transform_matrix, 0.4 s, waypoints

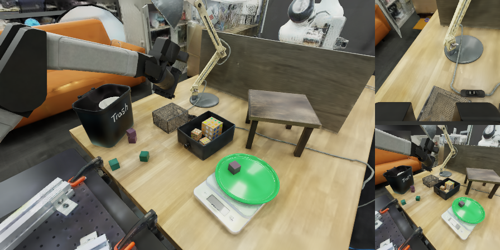R 632 68 136, 72 41 -56, 34 -91 -22, 14. Camera 188 -396 473, 62 52 -59, 64 -77 0
matrix: 0.606 0.343 0.718 0.632 0.034 -0.913 0.407 0.068 0.795 -0.222 -0.565 0.136; gripper: 0.014

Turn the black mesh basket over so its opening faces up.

matrix: 0.637 0.062 0.768 0.653 -0.163 -0.964 0.213 0.066 0.753 -0.260 -0.604 0.081; gripper: 0.013
